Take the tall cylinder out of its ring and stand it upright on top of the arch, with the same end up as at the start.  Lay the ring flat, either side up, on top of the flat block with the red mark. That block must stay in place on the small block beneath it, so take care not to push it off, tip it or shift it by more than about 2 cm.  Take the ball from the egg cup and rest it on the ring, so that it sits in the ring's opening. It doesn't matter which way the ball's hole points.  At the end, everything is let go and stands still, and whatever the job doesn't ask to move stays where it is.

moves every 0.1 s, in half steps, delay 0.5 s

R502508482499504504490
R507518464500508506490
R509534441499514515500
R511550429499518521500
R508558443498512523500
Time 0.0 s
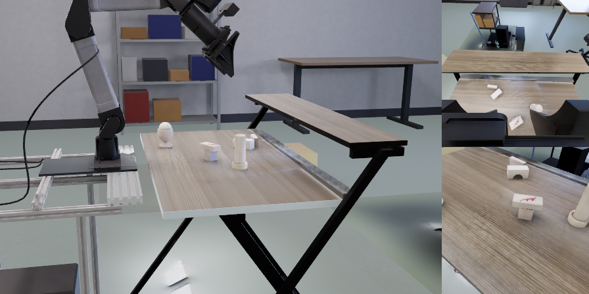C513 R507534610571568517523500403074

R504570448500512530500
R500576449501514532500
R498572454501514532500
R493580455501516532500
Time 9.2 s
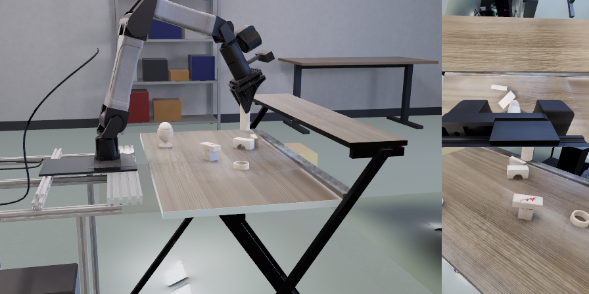C513 R520565634546588512524501403027

R507508515
R506512517
R504512518
R501510515
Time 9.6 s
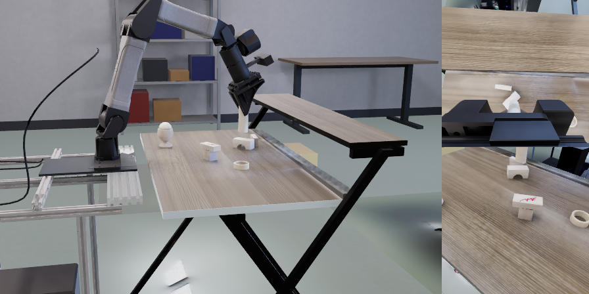C513 R519568638544589511525500403027

R498510512
R497510509
R497510509
R495510509
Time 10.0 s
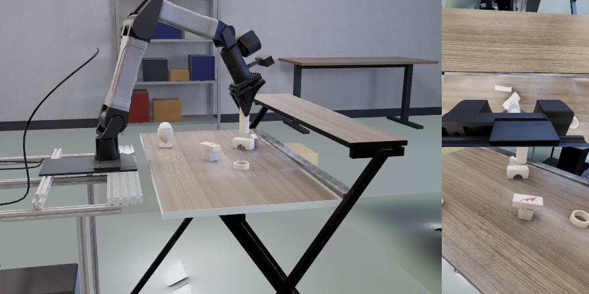C513 R520568639545589511525500403027

R495510507
R497506503
hold
hold
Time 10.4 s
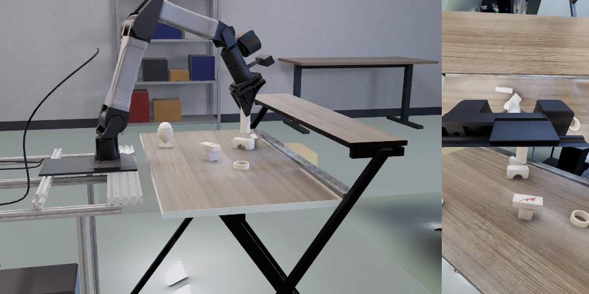C513 R521568639546588512525500403027

hold
hold
hold
hold
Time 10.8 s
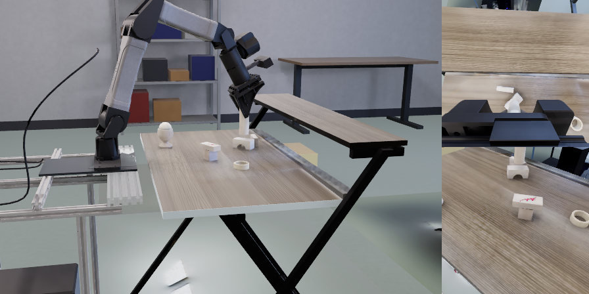C513 R520570640546588512525500403027

R497506501
R499512502
R499516504
R500512504
R500512504
R500514504
R501512503
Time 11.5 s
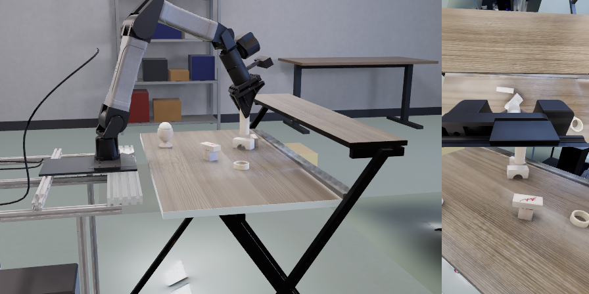C513 R520570640546588512525500403027

R500508504
R502504505
R502502505
hold
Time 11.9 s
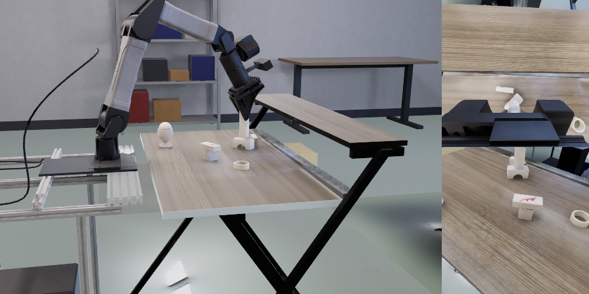C513 R520572640546588511524500403027

hold
R501500503502498501537
R501498503502498501537
R502496501500498500526
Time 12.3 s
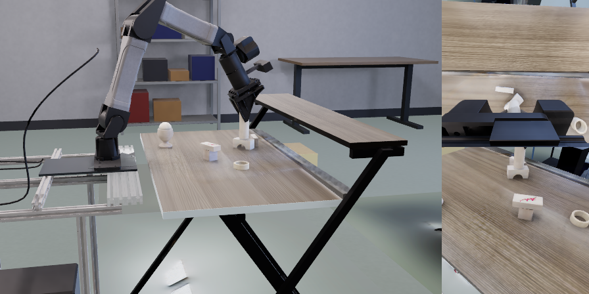C513 R520573640546588512524500403027

hold
hold
hold
hold
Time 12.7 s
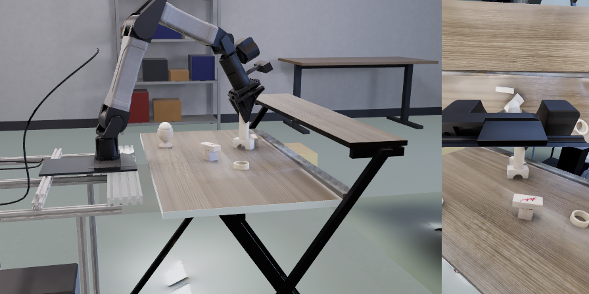C513 R520573641546588512525500403048

hold
R500496500
R500496500
R500496500
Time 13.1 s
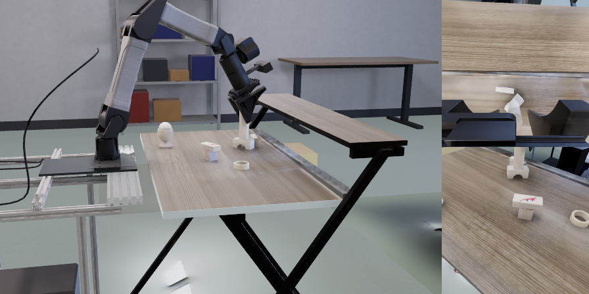C513 R520573641546588512525500403063

R500496500
R500496500
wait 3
R492474499
R486450497
R479426492
R472410490
R465420462501504503500
R465432438501508503500
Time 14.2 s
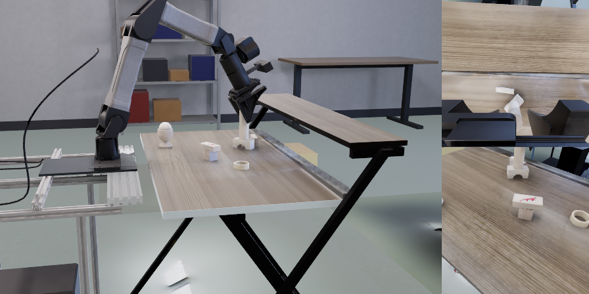C513 R520573641547588512525500403063

R465460415500512506500
R471484398499516508500
R469506393498516512500
R463514427498508512500
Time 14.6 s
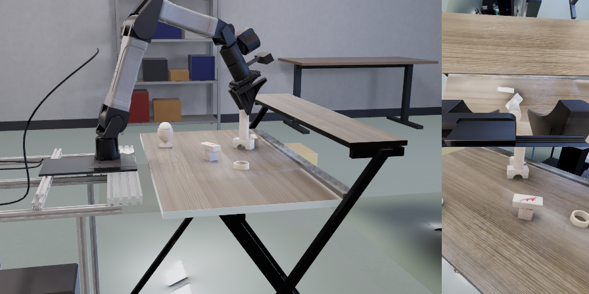C513 R520565641546588512525500403063

R465518434500508513500
R467518433500508511500
R466520417503512510500
R472514430502510507500
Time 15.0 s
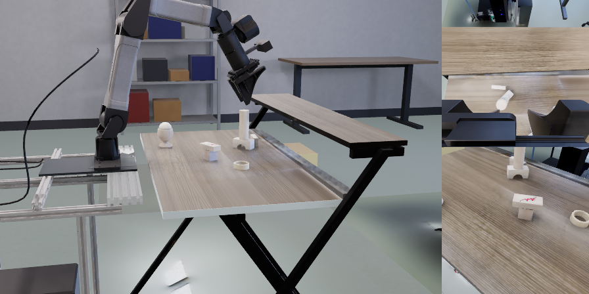C513 R519558629548587509518500402063

R475516433502510505500
R479518437502510505500
R478528426502512505500
R484518439503512503500
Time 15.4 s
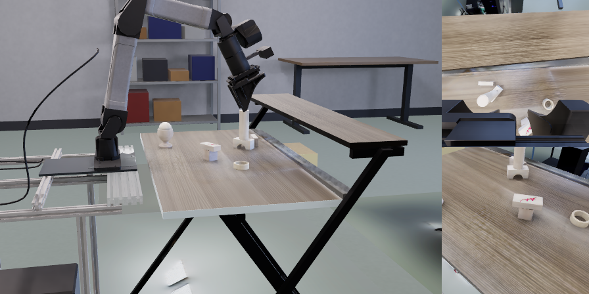C513 R517561618543590505512499401063

R490522441502510501500
R493528444503510499500
R492540435503510499500
R492532446503510499500
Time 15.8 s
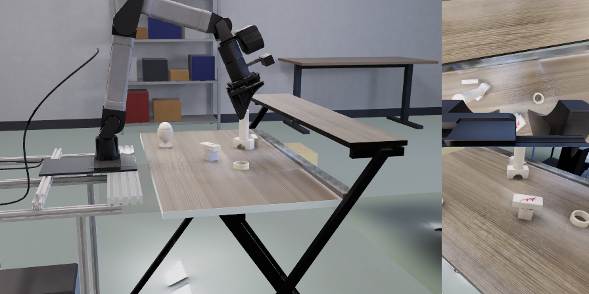C513 R515565606539592501505499400063

R499534455503508497500
R504538467503504497500
R503548469
R499550468503504499500
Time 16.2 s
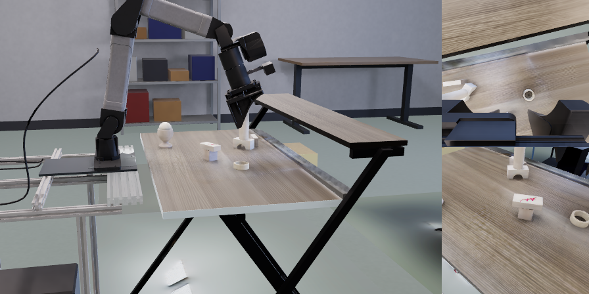C513 R513569595535594498497499400063

R499548474
R499536487
R503532492
R501532496
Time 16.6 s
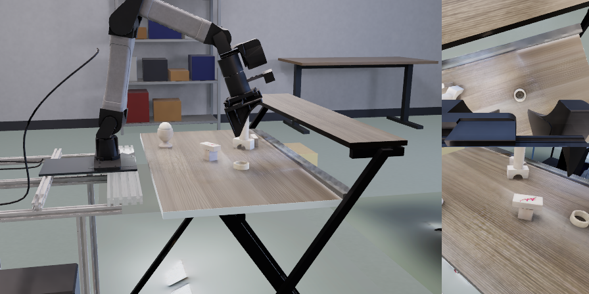C513 R513573587535594496492499400063

R500536496
R496540494
R496538494
R498538495
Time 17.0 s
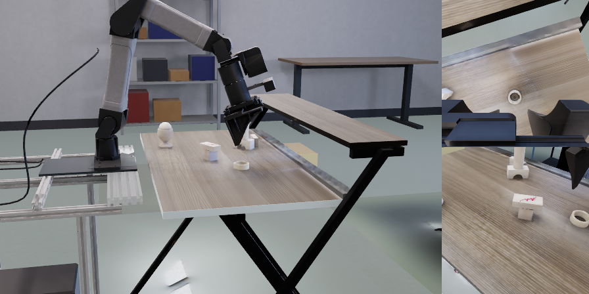C513 R513577583534594495491499400063

R498532495
R497526497
R494520498
R494520498
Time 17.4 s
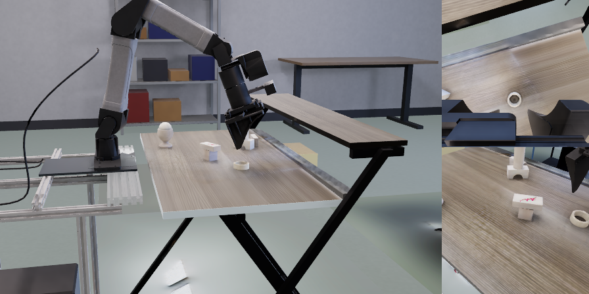C513 R513580583535594496491499400063

R492520499
R492516499
R498508499
hold
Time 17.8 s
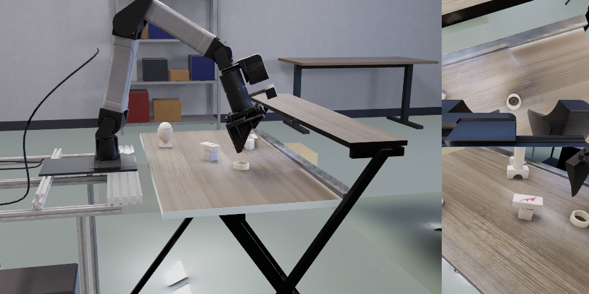C513 R514582583535594496491499400063

hold
hold
hold
hold
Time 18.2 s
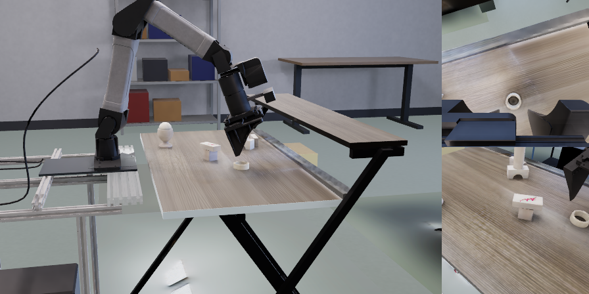C513 R513584582534594496491500400063

R500514500
R504526500
R504526500
R504526500
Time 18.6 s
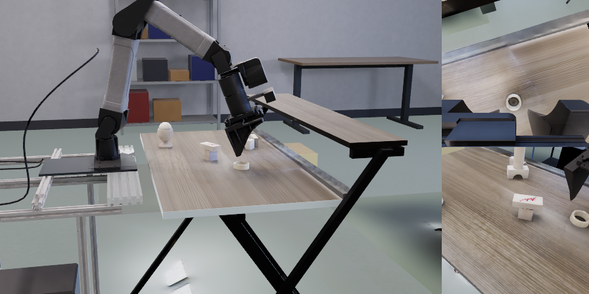C513 R513584582535594497491500400063

R506520500500502500500
R509518499
R506520500
R504516500
R504516500
R506516500
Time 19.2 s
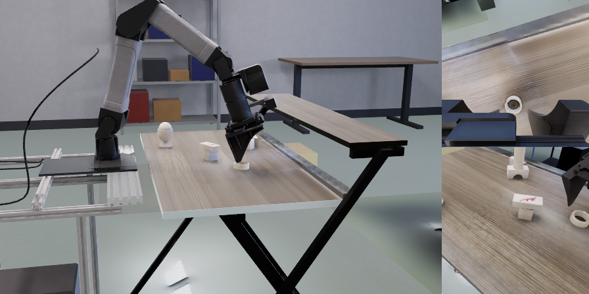C513 R513589582534594497491500400063

R504514500
R502510501
R502504501
hold
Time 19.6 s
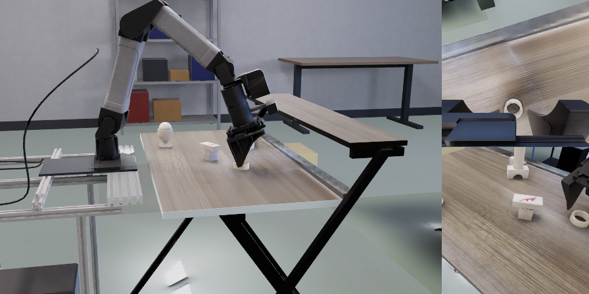C513 R514592582534594497491500400063

hold
hold
hold
R500500500500502500495
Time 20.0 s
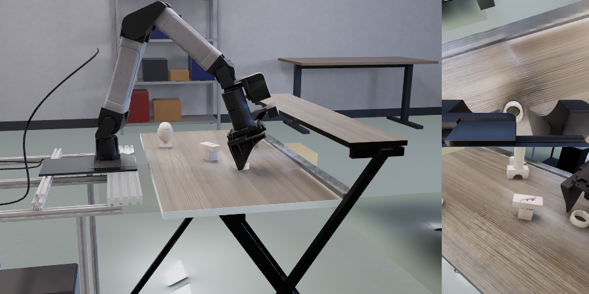C513 R515594582534594497491500400063

R498500499500502500495
R498500499500502500492
R498500499500502500492
R498500499500500500495
R500500500498500499492
R500500500498500499492
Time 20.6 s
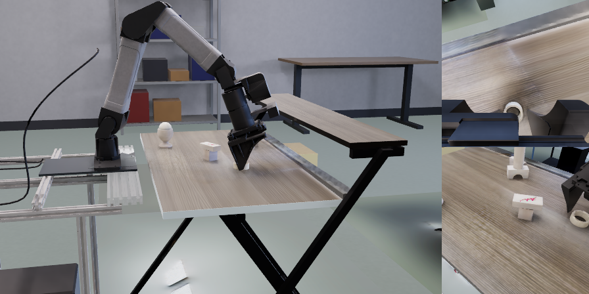C513 R515594582534594497491500400058

R500498500498500499492
R500498500498500499492
R500498500500500500495
R500498500500500500492
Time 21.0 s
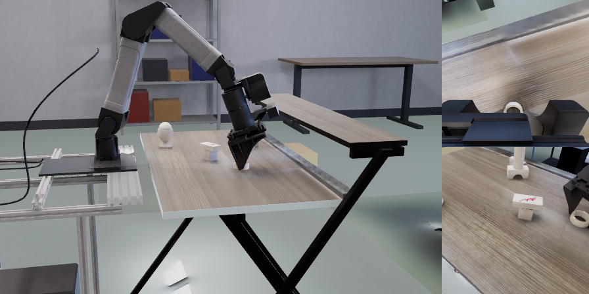C513 R515594582534594497490500400046

R499498502500500500495
R500498500500500500495
R499486502500500500506
R497472501
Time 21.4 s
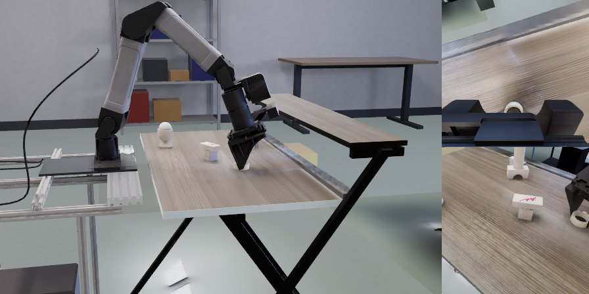C513 R515594582534594497490500400039

R483454505
R472436507500498500500
R448416519500496500500
R429408531500494500500
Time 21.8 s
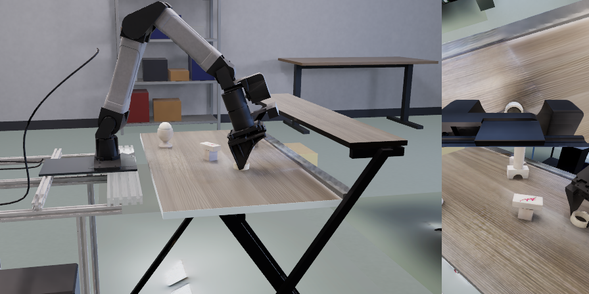C513 R515594582534594497490500400039

R412424549500492504500
R406446559501492509500
R410464554500494511500
R415474552500496513500
R425478547498498510500
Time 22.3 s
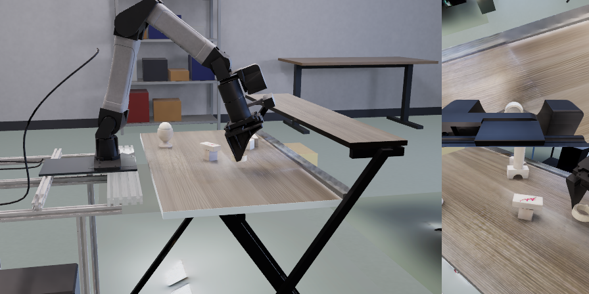C513 R512586583537593497490500400039

R438482541497500508500
R453488523495502507500
R465494519495504507500
R475498516493504506500
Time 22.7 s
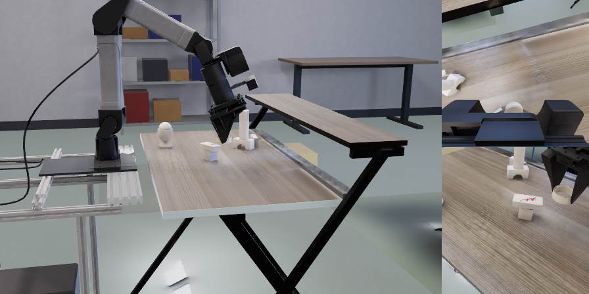C513 R502578592538592500496502400039

R477500521494502504500
R479502518494502504500
R483506506496504505500
R488508498495504502500
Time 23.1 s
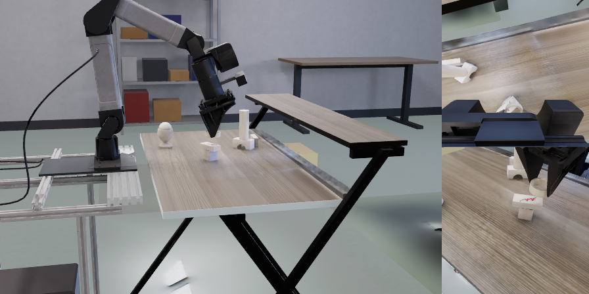C513 R495576600537593502498503400039

R493512495495502502500
R497514497
R504512500
R506508500
